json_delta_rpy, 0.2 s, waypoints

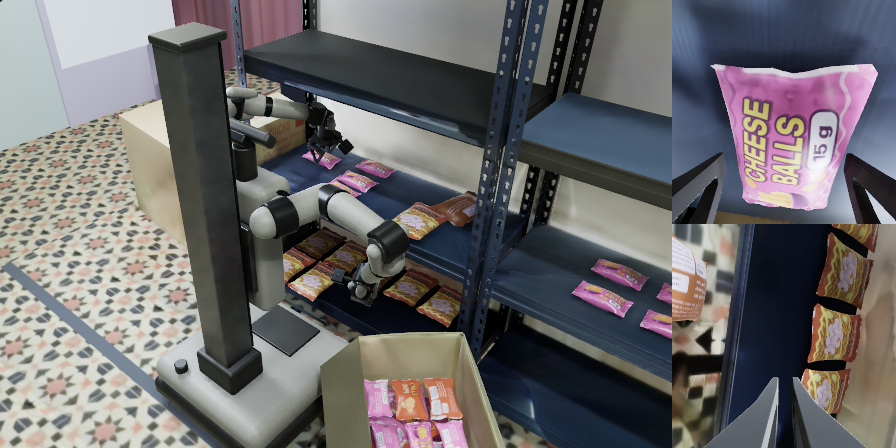R 250 -210 365, 52 37 -77, 78 17 60, 8. L 528 212 593, 9 23 -97, -99 -6 -11, 75. Camera -892 -1052 1592, 63 53 -56, 65 -76 0

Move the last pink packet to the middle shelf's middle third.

{"left": {"position": {"x": 1.1, "y": 0.0, "z": -4.2}, "rotation": {"roll": 0.5, "pitch": -0.3, "yaw": 0.0}, "grip": 0.65}}
